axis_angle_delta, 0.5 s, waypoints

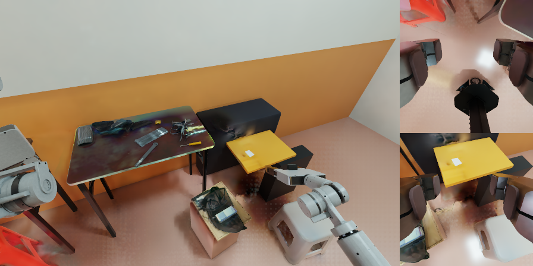R 734 -429 -26, 76 -1 -65, 0 -100 1, 101. L 503 662 117, 0 0 -100, 67 -74 0, 102. Base. Camera 57 1 779, 77 0 -64, 0 -100 0

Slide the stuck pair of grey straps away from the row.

right position: 0.0 0.1 0.0
left position: 0.1 0.1 -0.1
base: 1.7 -0.8 -2.9
